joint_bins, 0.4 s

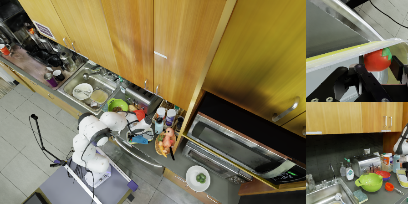R joints 20 10 -30 -146 18 128 -66, 330 -32 35, -39 24 -89, -55 71 43, 45. Camera 65 -488 1566, 38 32 -87, 63 -77 0

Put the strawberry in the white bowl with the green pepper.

127 109 120 135 110 110 143 15
